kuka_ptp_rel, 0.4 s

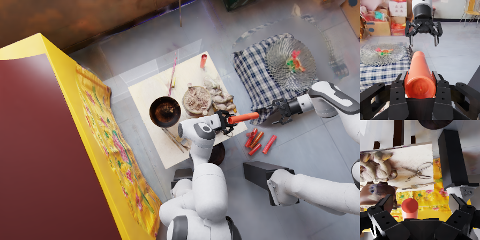R joints -33 10 20 -138 48 106 -11, 403 -223 173, -19 82 -54, -98 -21 3, 85. L joints 14 -13 -33 -153 -96 120 88, 389 11 252, 11 -89 -45, -99 -16 6, 36. Camera 287 298 1285, 13 0 -99, -10 -100 -1

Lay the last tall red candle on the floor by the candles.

R: PTP_REL {A1 0.43, A2 -0.98, A3 0.11, A4 0.06, A5 1.07, A6 -0.58, A7 1.21}
R: GRIP(85.0)
L: PTP_REL {A1 -0.91, A2 0.26, A3 -1.14, A4 -0.52, A5 -2.27, A6 1.22, A7 1.14}
L: GRIP(0.3)
